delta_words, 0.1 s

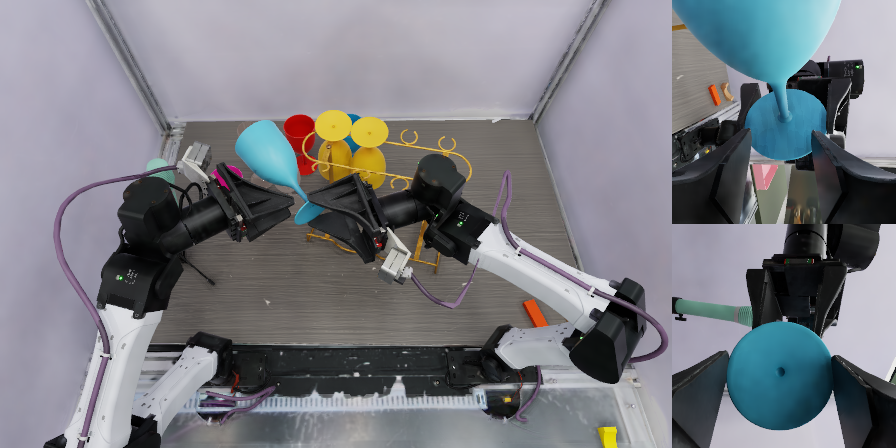R -43 554 337, -94 -3 -33, 5 -100 -5, 75. L -98 544 345, 80 14 58, 24 -97 -10, 45. Camera 965, -2 87 50, 100 2 0

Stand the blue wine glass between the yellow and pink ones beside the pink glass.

R close 41 L right 6 up 1 away 11 tipnear 2 ccw 1 open 1
